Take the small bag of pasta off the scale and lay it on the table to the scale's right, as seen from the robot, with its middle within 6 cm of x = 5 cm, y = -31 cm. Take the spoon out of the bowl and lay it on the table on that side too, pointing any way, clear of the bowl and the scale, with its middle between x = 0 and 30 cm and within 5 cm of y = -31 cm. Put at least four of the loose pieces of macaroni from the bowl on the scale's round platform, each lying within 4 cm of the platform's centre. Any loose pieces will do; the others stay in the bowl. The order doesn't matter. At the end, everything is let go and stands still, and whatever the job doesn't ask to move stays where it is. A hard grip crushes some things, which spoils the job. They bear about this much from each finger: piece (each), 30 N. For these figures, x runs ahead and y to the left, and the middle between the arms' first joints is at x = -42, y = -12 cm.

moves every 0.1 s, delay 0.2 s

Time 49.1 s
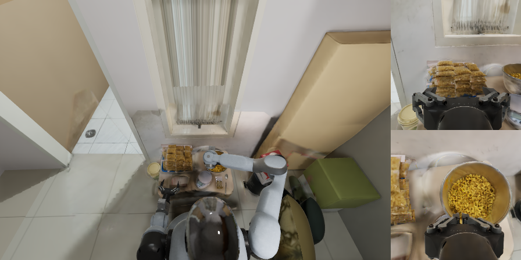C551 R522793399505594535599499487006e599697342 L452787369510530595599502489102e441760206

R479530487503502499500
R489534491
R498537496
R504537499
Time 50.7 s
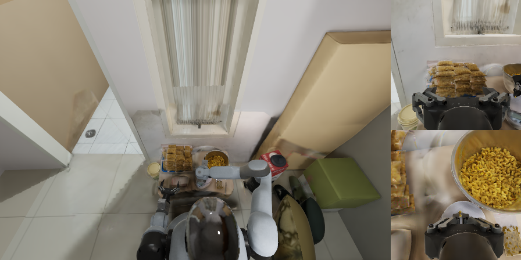C551 R513821394507591540599500484006e586713345 L452787369510530595599502489102e441760206

R500503500
R500502500
R500502500
R500502500
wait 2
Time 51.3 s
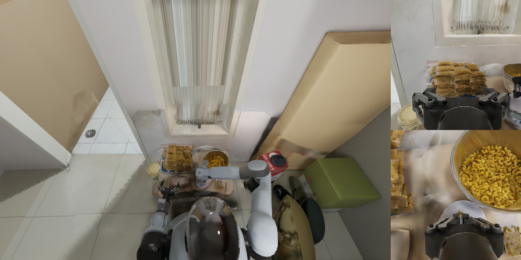C551 R513823394507591540599500483006e586714345 L452787369510530595599502489102e441760206

hold
hold
R500500500500500500515
R500499500500500500515
R499486499499501501511
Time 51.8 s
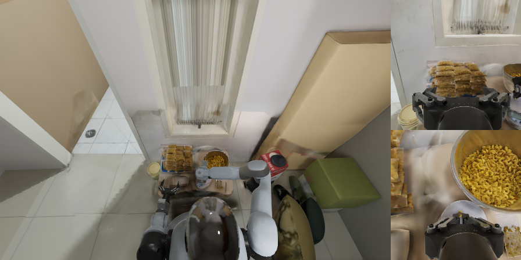C551 R513823394507591540599500484007e586714345 L452787369510530595599502489102e441760206

R498473498498502501500
R495453500497503502500
R493442500496503502500
R503440509495504503500
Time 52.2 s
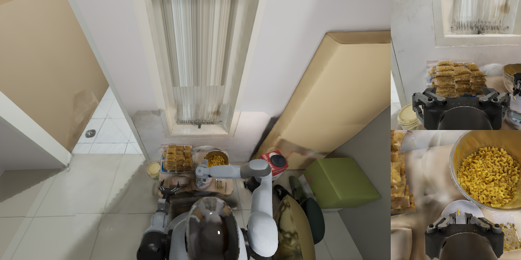C551 R513817392508593537598499481019e588711345 L452787369510530595599502489102e441760206

R513444515495505503500e519482495
R525464522497505502500e521493492
R527482522497504502500
R532493521496504501500
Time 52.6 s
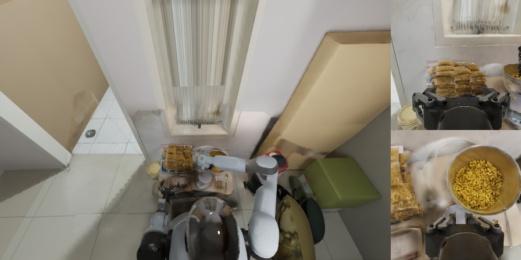C551 R516797395507595529597500476019e593703344 L452787369510530595599502489102e441760206

R520494515498503501500
R521496515499503501500
R525498517498502502500
R534498522497504502500e514507491
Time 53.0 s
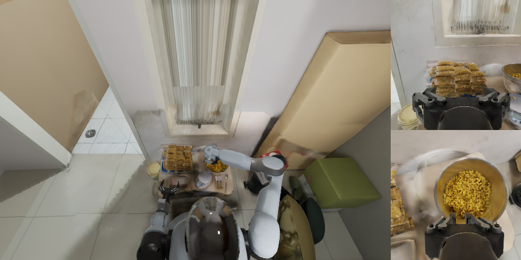C551 R526794402507597524596500473019e598702342 L452787369510530595599502489102e441760206

R522497515498503501500e508509494
R518508512498504501500
R520517513496503501500
R527521516495504501500
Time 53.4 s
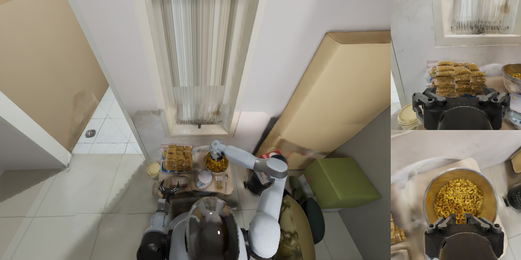C551 R536794408506598521595500469019e602704340 L452787369510530595599502489102e441760206

R518527510496504501500
R508534503497504501500e493526498
R502536499496503501500e491530498
R499526498497502502500
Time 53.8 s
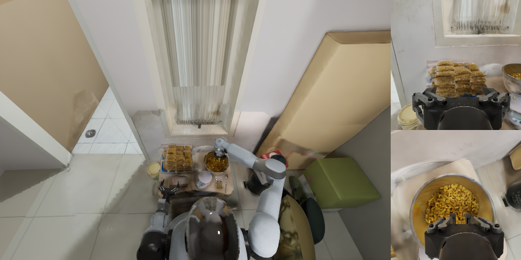C551 R543803413506599516594500465019e601708339 L452787369510530595599502489102e441760206

R500519501
R500517501499501501500
R500516500
R501514500
